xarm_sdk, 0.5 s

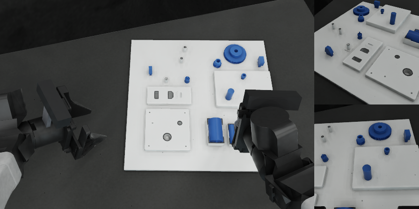R 374 -240 104, 81 -18 -56, -27 -96 -7, 19. L 471 76 90, 25 -88 -41, -96 -28 1, 73. Camera 169 6 763, 42 -11 -90, -27 -96 -1
right.set_servo_cartesian([374.0, -239.6, 103.5, -172.8, -55.6, -21.4])
right.set_gripper_position(219)
left.set_servo_cartesian([471.1, 75.9, 89.8, 178.8, -65.8, -72.7])
left.set_gripper_position(841)

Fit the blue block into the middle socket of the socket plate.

right.set_servo_cartesian([425.1, -291.2, 104.2, -175.9, -51.8, -18.4])
right.set_gripper_position(286)
left.set_servo_cartesian([471.0, 75.8, 89.6, 178.6, -65.8, -72.6])
